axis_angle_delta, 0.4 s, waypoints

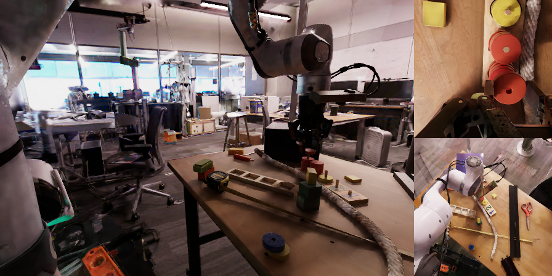R 706 -34 84, 0 -1 -100, -87 49 -1, 35. Camera 69 -308 265, 62 75 -22, 77 -64 -3

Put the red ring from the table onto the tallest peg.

position: 0.1 0.0 -0.8; rotation: -0.31 0.63 0.71 0.1; gripper: 2.5
